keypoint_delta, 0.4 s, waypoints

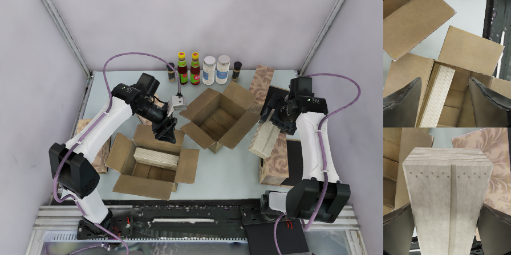R 288 739 442, -4 88 47, 89 25 -39, 71. L -71 732 402, 73 68 -11, 12 -28 -95, 59. Camera 951, -1 86 50, 100 1 0

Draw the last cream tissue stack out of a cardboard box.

R567512504488516462481503494 L469511467441559507472516523
